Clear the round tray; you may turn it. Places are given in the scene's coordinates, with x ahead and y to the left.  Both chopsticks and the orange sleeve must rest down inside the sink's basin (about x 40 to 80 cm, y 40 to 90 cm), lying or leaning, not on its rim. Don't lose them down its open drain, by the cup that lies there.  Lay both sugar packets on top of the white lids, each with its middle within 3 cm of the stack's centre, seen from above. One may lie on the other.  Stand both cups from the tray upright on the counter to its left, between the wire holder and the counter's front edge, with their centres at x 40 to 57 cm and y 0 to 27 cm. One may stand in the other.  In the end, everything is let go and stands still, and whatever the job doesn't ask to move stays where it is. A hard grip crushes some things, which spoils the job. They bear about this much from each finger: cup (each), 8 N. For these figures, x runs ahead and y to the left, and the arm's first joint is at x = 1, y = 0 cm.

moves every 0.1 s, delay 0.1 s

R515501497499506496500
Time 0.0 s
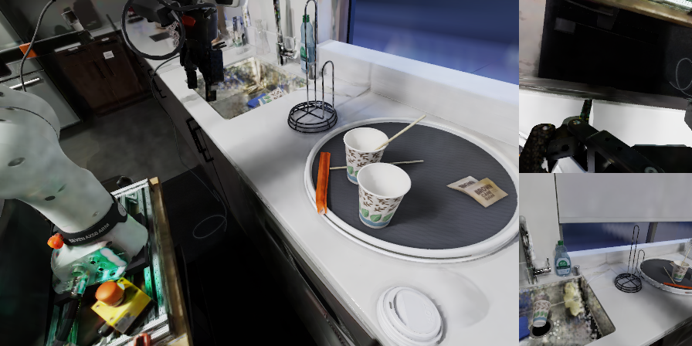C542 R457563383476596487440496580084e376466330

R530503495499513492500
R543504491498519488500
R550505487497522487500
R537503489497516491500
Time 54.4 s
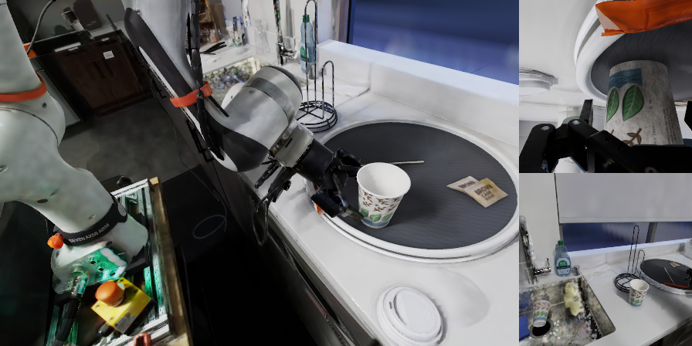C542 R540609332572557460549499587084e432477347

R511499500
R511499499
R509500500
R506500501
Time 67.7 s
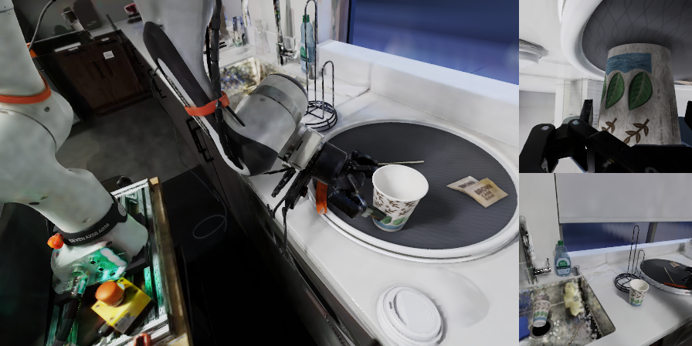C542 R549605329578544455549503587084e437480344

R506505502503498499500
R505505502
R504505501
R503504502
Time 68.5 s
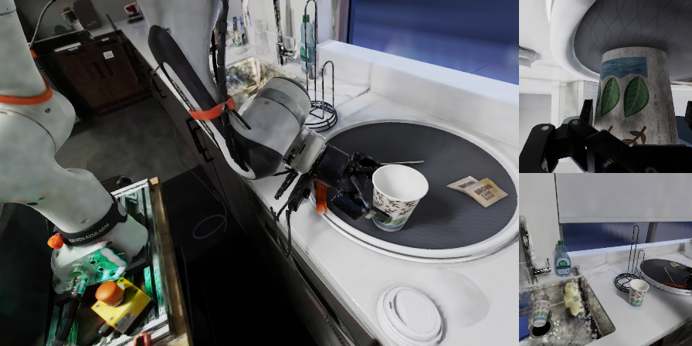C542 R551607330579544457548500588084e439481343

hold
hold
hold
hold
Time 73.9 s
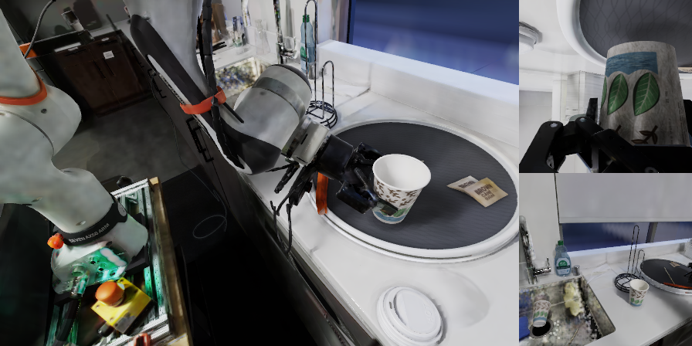C542 R551600328579544457548500588076e435478339

hold
R502500500
R502499500
R502489500
R502479500
R495474506
R488470513
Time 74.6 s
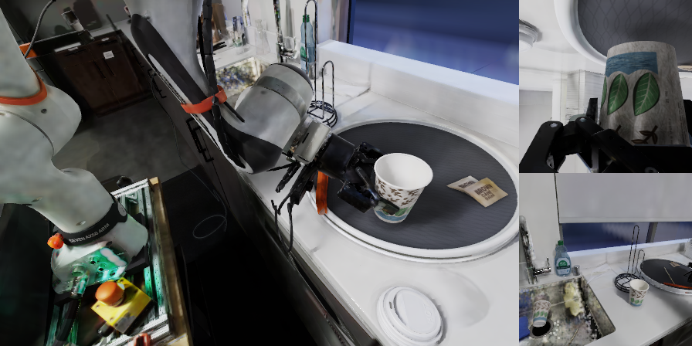C542 R552600328579544457548500588076e435478339

R476476523
R466483533500498500500
R460489538
R457490538499498500500
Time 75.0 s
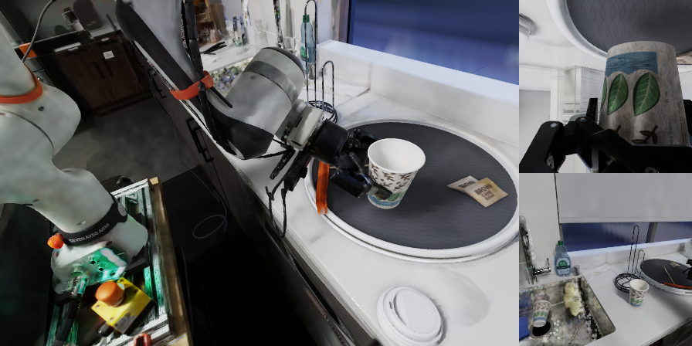C542 R549595335578545458548499588076e429475341

R457489535498498499500
R458489533497498498500
R458488532497499498500
R458488532497499498500
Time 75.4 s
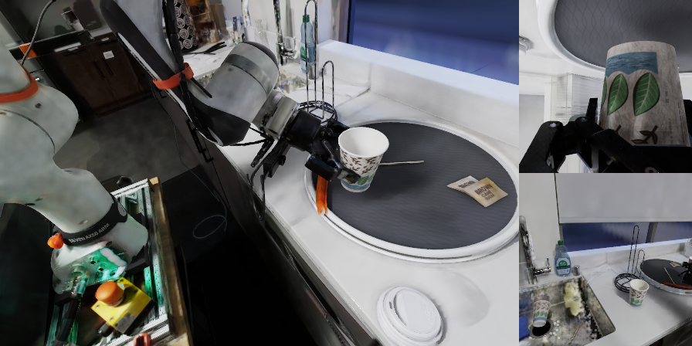C542 R538595347579547460546499589076e423472344

R459488532497499497500
R459488531497499497500
R459488530497499497500
R460488530497499497500
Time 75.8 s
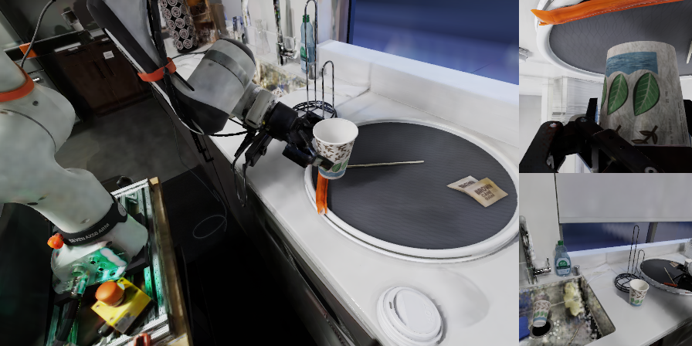C542 R528595358579547461544499590076e418470347

R460488530497499497500
R461488530497499497500
R461488529497499498500
R462488529497499498500
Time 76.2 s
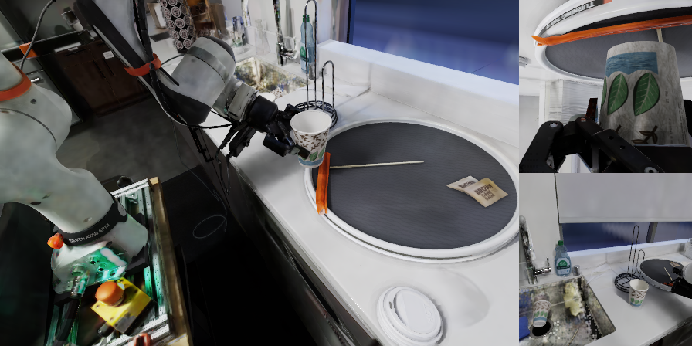C542 R518595370580547462543499590076e413469349

R462487528497499497500
R463487528497498497500
R463488528497498497500
R463488528497499497500
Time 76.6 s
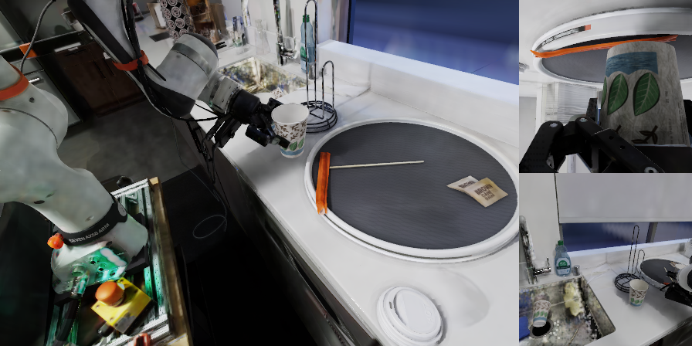C542 R508595381580547463542499591076e409468352

R464488527497499497500
R466497525497499497500
R469506523497499497500
R478507514497499497500
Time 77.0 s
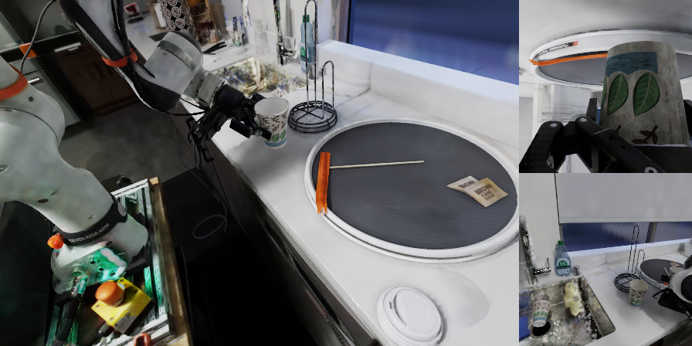C542 R497594392581547465540499591076e407468355

R487519506498500497500
R494526500499501497500
R499529498499502497500
R502527501500501497500
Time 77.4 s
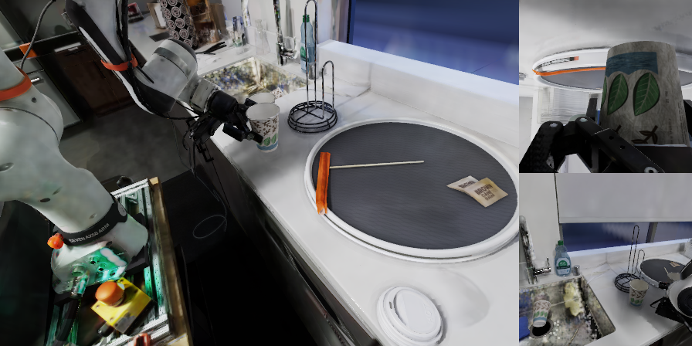C542 R492600394581547464540501592076e411470358

R503520503500500496500
R504515504500499496500
R504511503500499496500
R504509503500499495500
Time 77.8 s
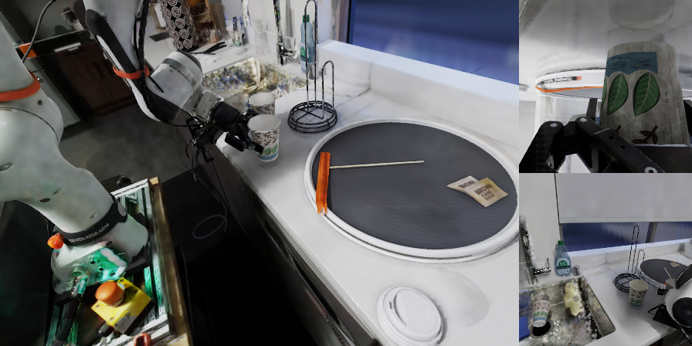C542 R492608394580547463541502591076e418473361

R505504502500499495500
R505504502500499495500
R505504502500499496500
R504504502500499496500
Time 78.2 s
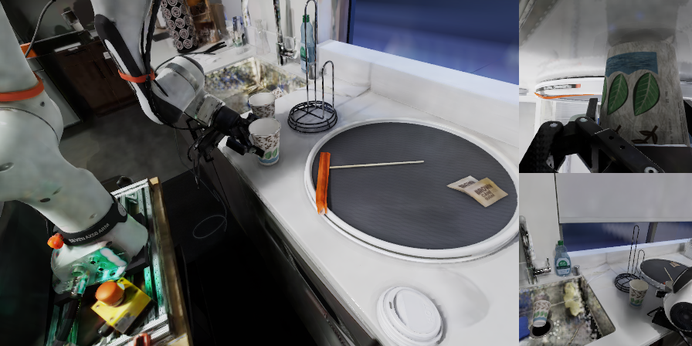C542 R492611394580547463541502591076e422475363

R504505502500499495500
R504503502500499495500
R504501502500499495500
R504498502501498496500
